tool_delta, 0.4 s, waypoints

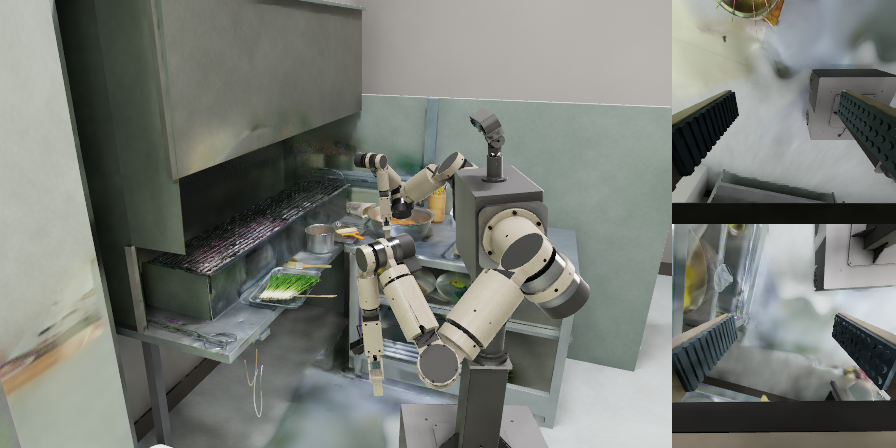R 206 741 1869, 12 99 2, -7 3 -100, 76. L 95 739 964, 11 99 -1, 3 0 100, 76. Base. Head 0 34. Camera 906, 0 34 94, 100 0 0

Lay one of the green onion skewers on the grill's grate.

R500500500 L500500500 B513512522
